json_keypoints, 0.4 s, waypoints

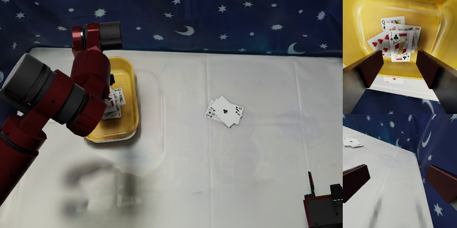R 319 -421 99, 94 1 -35, 12 -95 29, 92. L 535 200 90, 0 2 -100, -97 -26 0, 53. Camera 37 -20 1186, 38 1 -93, 3 -100 0
{"right": {"points": [206.9, -421.7, 140.9, 313.0, -367.8, 82.9, 325.9, -473.9, 115.4]}, "left": {"points": [535.6, 198.1, 210.2, 500.2, 190.5, 90.2, 570.4, 209.3, 90.3]}}

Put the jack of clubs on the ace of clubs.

{"right": {"points": [206.6, -421.7, 140.5, 312.7, -367.8, 82.6, 325.6, -473.9, 115.3]}, "left": {"points": [527.8, 200.8, 148.6, 491.3, 183.3, 27.3, 576.8, 204.8, 30.6]}}
